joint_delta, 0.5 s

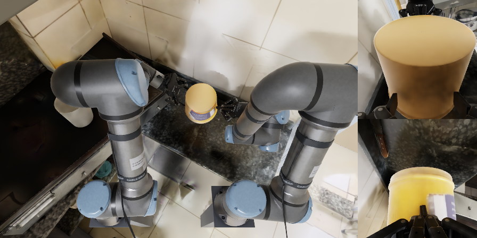R joints -95 -120 -143 28 137 115, 450 -229 250, 45 69 -56, -89 38 -25, 0. L joints -87 -120 -110 -61 37 133, 518 -74 244, -18 -80 -57, -89 38 -25, 88. Camera -109 -37 1134, 49 1 -87, 0 -100 -1

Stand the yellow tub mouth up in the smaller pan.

R540458514650502543500 L544502523390452657499
